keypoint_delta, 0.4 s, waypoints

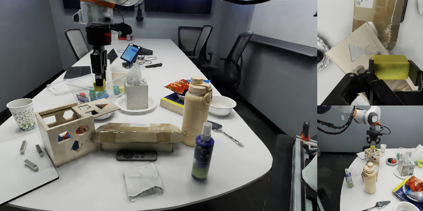R -181 202 585, -2 100 -9, 11 -8 -99, 55. Camera 450, 1 44 90, 100 -3 0

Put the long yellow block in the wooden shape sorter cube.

R399541482491496445505500531
